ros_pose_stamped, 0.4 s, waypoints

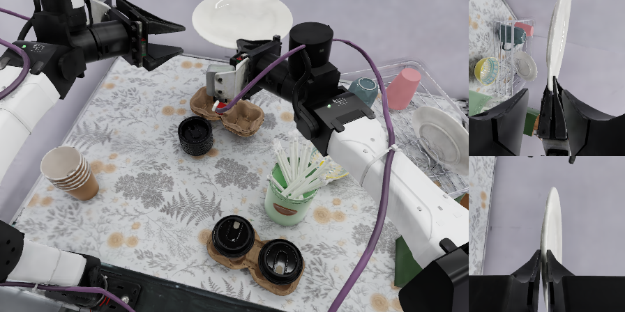R 439 83 352, 48 86 -16, 25 4 97, 5. L 422 201 362, 79 -54 -29, 26 -14 96, 40. Camera -31 -23 750, 51 13 -85, 24 -97 0
right_pose: {position: {x: 0.4393, y: 0.0833, z: 0.3519}, orientation: {x: 0.262, y: 0.714, z: 0.642, w: 0.099}}
right_gripper: {position: 0.0047}
left_pose: {position: {x: 0.4215, y: 0.2013, z: 0.3625}, orientation: {x: 0.705, y: 0.388, z: 0.270, w: 0.529}}
left_gripper: {position: 0.0404}

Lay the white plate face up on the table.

right_pose: {position: {x: 0.4392, y: 0.0838, z: 0.3511}, orientation: {x: 0.263, y: 0.714, z: 0.642, w: 0.097}}
right_gripper: {position: 0.0000}
left_pose: {position: {x: 0.4279, y: 0.1981, z: 0.3602}, orientation: {x: 0.709, y: 0.374, z: 0.276, w: 0.531}}
left_gripper: {position: 0.0402}
